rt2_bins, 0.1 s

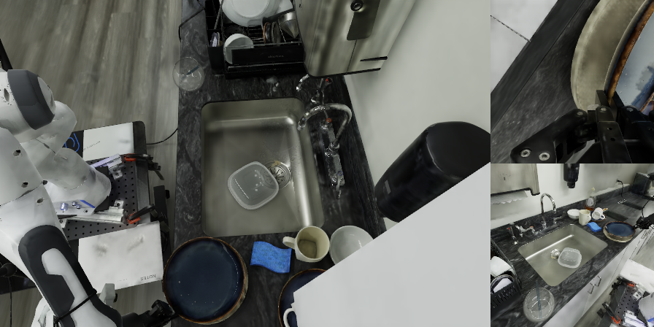R 282 -462 83, 65 19 -73, 58 51 64, 7. Camera 464 -521 974, 8 44 -89, 98 -20 -1

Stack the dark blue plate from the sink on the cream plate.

0 128 128 120 129 128 128 255
